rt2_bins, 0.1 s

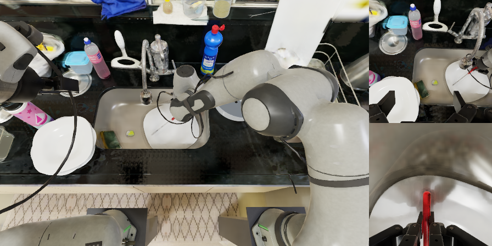R 543 53 36, 0 4 -100, -75 -67 -2, 11. L 352 363 536, 48 -2 -88, 3 -100 4, 88. Camera 67 56 953, 42 -3 -91, -1 -100 2

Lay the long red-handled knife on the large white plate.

0 128 128 128 127 129 128 167 128 128 128 128 128 128 0
